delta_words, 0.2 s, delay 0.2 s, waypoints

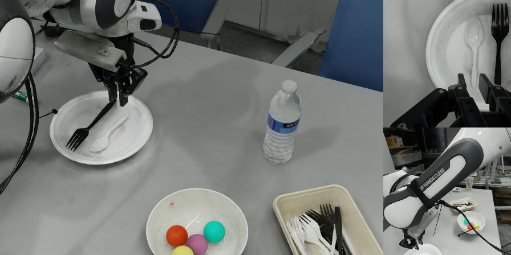R -153 723 807, -4 100 -7, -86 0 50, 24. Camera 835, 0 71 71, 100 0 0

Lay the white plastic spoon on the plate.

done
